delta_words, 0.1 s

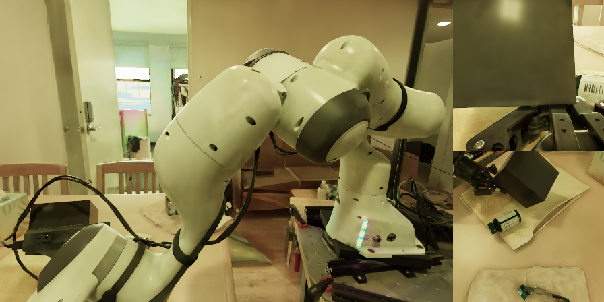R -343 376 519, -36 23 90, 93 6 35, 3. Camera 460, 0 22 98, 100 -2 0

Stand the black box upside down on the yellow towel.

R left 8 up 1 near 2 tipaway 2 ccw 1 tipright 3 close 3
